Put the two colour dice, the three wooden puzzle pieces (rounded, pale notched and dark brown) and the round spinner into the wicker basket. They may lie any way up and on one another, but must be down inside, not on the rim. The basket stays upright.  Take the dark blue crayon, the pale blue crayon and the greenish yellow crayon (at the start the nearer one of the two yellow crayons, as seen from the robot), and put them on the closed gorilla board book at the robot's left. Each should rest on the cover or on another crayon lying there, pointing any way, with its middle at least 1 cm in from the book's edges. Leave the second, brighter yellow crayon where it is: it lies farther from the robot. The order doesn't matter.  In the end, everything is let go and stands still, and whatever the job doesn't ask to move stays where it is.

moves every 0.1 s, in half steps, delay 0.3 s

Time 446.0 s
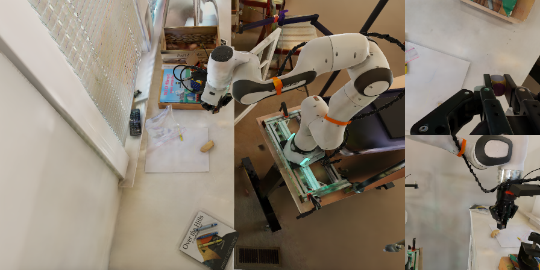C563 R516741404498600504594501533019e637665399

R542468586504508504490
R540468586506508503490
R536470587506508501490
R532470587506508501490
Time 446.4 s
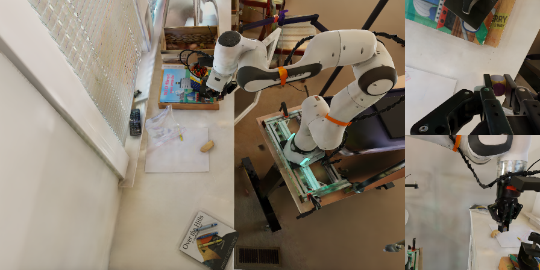C563 R520735417497600506596501528019e642666401

R524474590506510501490
R518476591506510501490
R509482594506510501490
R499486595506510501490e481498514
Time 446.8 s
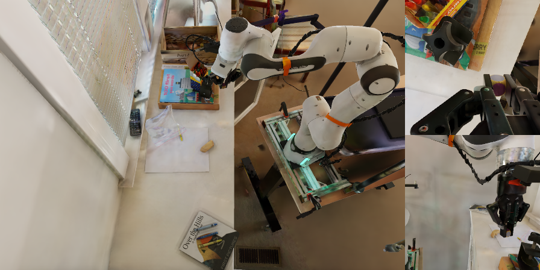C563 R524731430495599509597503524019e646667401

R489490598506510501490e470496516
R479492599506510501490
R469494598506510503490
R461494597506508503490
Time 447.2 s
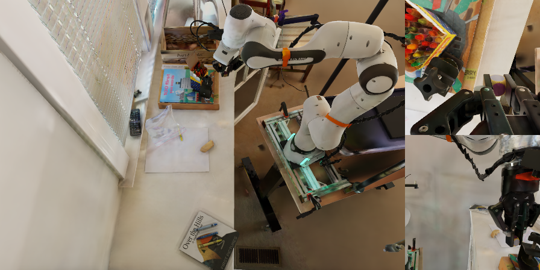C563 R526728444494599512598504518019e646667402

R457496597508508503490
R450498596508510503490
R446500595507510505490
R446502593507510505490
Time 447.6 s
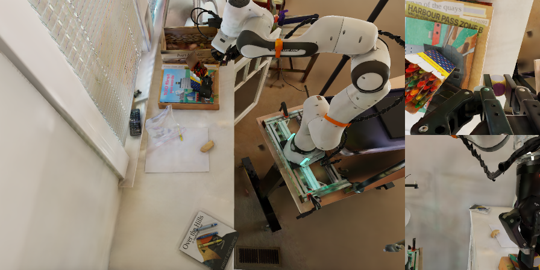C563 R524727456493599513599505514019e641666403

R442504591505510506490
R440506591503510506490
R440508589503508506490
R438512592504508504490
